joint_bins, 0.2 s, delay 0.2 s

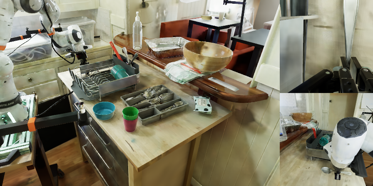R joints 32 26 10 -117 -33 129 49, 453 309 21, 11 -36 -92, -26 89 -38, 7. Camera 314 -1074 684, 32 79 -52, 93 -37 1

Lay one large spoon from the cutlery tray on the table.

128 128 128 128 128 128 128 1
